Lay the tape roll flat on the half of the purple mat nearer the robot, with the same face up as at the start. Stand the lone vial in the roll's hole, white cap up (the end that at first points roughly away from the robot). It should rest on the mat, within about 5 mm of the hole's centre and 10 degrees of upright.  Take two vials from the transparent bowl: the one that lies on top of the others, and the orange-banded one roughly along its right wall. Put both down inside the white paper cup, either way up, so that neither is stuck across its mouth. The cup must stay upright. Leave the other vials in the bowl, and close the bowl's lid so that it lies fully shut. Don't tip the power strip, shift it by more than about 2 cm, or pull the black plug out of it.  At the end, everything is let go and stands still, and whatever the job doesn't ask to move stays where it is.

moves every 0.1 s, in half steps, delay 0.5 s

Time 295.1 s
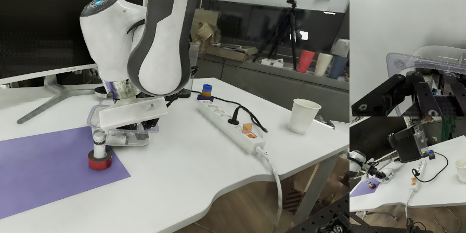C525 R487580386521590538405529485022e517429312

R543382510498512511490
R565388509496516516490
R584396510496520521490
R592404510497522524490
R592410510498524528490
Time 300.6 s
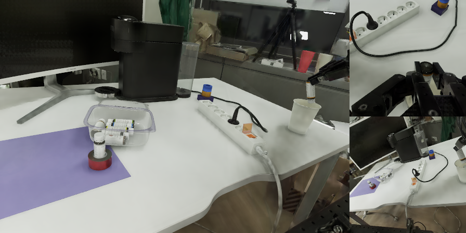C525 R618537429430567524531499595022e590436338

R522470512506506503490
R519470512506506503490
R519470509506504503490
R516474507506504503490
R513480504
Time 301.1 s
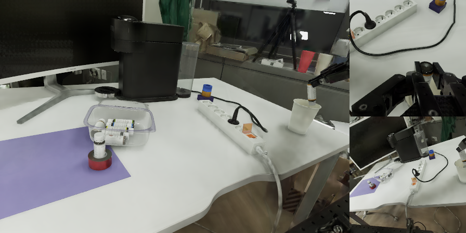C525 R620539430429566524533501594022e592439339

R506488500
R499494499
R496496499
R494498497
R496498499
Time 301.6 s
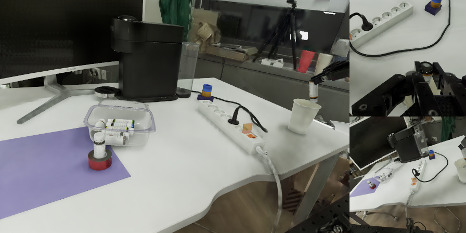C525 R622536431429565526534500594022e593439339

R496500499
R494500497
R497502497
R498502496
R500502497
hold
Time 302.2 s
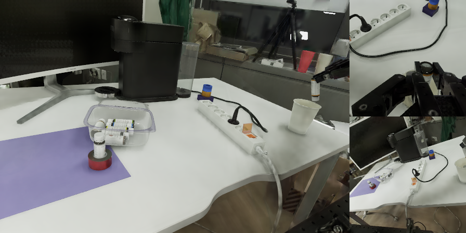C525 R623535432429564527535499594022e593439338

hold
hold
hold
hold
R490502505503500508490
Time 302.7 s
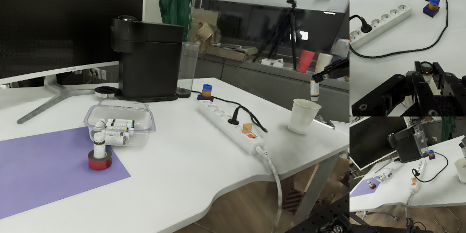C525 R622535432428564527535499594022e593439338

R478500509508500518490
R468502514511500527490
R467504515512498531490
R476514514514498526490
R485520510512498522490
R495530509510496515490
R500536508507496510490
R505544510507496507490
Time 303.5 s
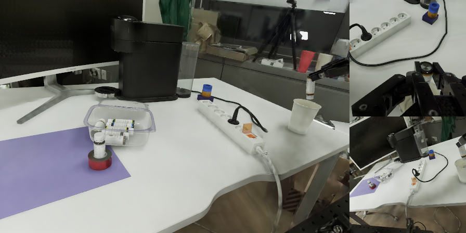C525 R618534433424559529536500593022e594439338

R507550510507496504490
R510556510506496503490
R513560509506496503490
R513548512506496503490
R515546514506498503490
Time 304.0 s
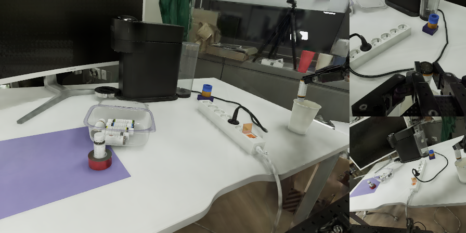C525 R614538433419550532537500593022e596443339

R515542514506498500490
R513540512506498500490
R513532512506498500490
R512530514506498500490
R512530514506498500490
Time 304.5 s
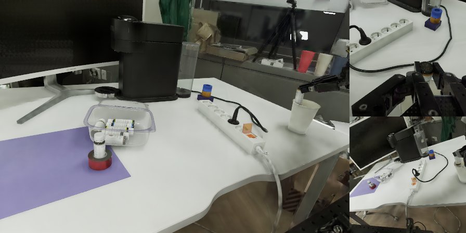C525 R614546432418548531536501593022e598447341

R513532512506498500490
R513530512506498500490
R513530512506498500490
R515530514506498500490
R512526514506498500490
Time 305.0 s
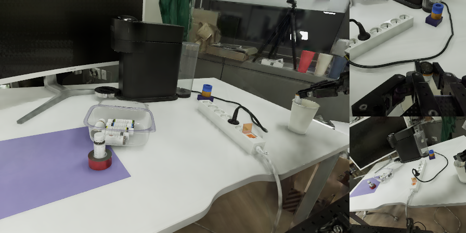C525 R614550432418548531536501593022e599450342

R512522514507498501490
R512518514507498501490
R512514514506500500490
R510514512
R510514512
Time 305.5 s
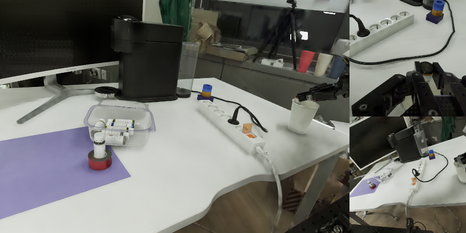C525 R615553432418549531536501593022e599452343

R507512510
R507510507
R504506504
hold
hold
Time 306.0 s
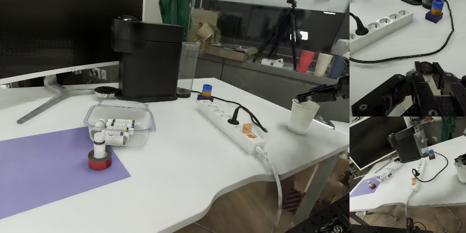C525 R615554433418548531536500593022e600453343

R499496499
R499496499
R497498497
R497498497
R497498497
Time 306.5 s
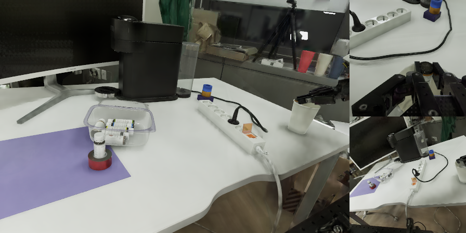C525 R616556434418548532536498593022e601456343

R497498497
R497498497
R497498497
R497498497499500501514
R497498497499500501513
R497498497499500501513
R497498497499500501506
R497498497
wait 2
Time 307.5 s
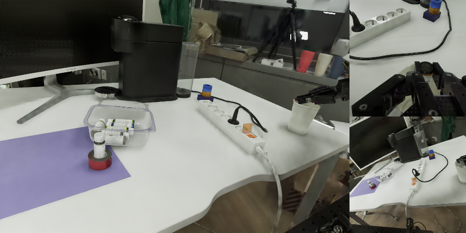C525 R617556434418548532536498593025e601456343

hold
hold
hold
hold
R500472500
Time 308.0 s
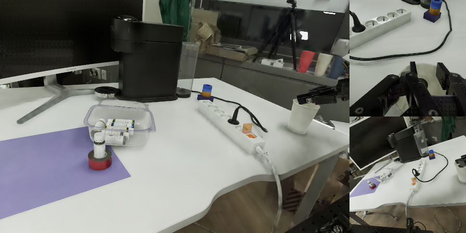C525 R616555434418548532535498594035e601456343

R500448500
R493424499
R486410495500498497500
R459428489498494496500
R436450484497490494500
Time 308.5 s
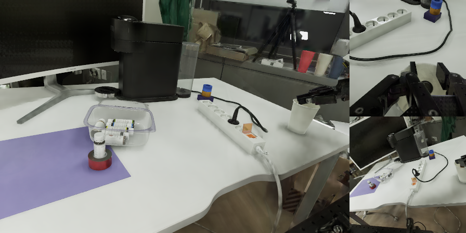C525 R616555434418547532535499594035e601455343

R416482479496488493500
R407506479497488492500
R409522480497488489500
R412528480498488487500
R416528482501488487500
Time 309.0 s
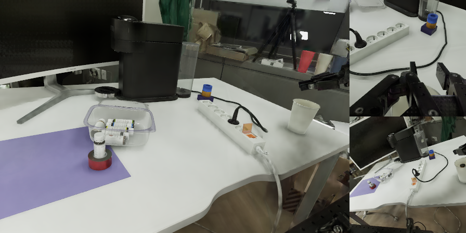C525 R613542435417546532535498594035e598448341

R419524481502486489500
R420522483502486489500
R419522484504486490500
R417522486505488489500
R417522486505488489500e469474490
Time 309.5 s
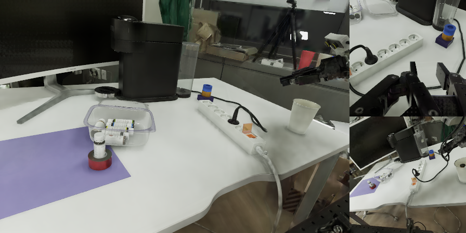C525 R595542434415547525529501596035e589441341

R417520486505486489500e470474488
R417516486505486489500
R420514488505486489500
R420514488505486489500
R420514488504486490500
